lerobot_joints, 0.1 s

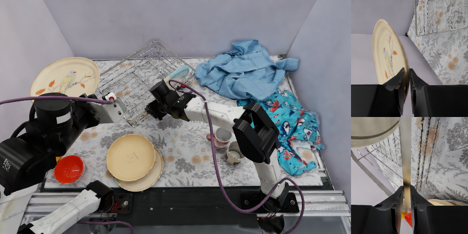R joints 51 120 93 -18 9 97, 356 149 114, 56 43 -71, -52 -48 -71, 10. L joints -31 46 81 -62 -22 56, 207 284 381, 90 -10 -42, -42 -35 -83, 7. Camera -128 22 849, 52 2 -86, 0 -100 -2
{"right_j1.pos": 51.2, "right_j2.pos": 120.5, "right_j3.pos": 93.0, "right_j4.pos": -18.1, "right_j5.pos": 9.3, "right_j6.pos": 96.7, "right_grip.pos": 11, "left_j1.pos": -31.4, "left_j2.pos": 46.0, "left_j3.pos": 81.0, "left_j4.pos": -62.2, "left_j5.pos": -21.6, "left_j6.pos": 55.8, "left_grip.pos": 7}

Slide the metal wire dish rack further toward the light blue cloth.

{"right_j1.pos": 47.3, "right_j2.pos": 111.2, "right_j3.pos": 80.9, "right_j4.pos": -15.5, "right_j5.pos": 4.4, "right_j6.pos": 91.3, "right_grip.pos": 0, "left_j1.pos": -31.4, "left_j2.pos": 46.0, "left_j3.pos": 81.0, "left_j4.pos": -62.2, "left_j5.pos": -21.6, "left_j6.pos": 55.8, "left_grip.pos": 0}
